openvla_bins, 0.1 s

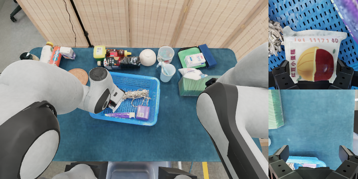R 265 60 555, 0 38 93, -9 92 -38, 85. L -134 64 871, 1 38 92, -53 78 -32, 69. Camera 849, 0 -38 -93

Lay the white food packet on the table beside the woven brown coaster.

128 128 128 128 128 128 255 128 127 124 128 128 128 207
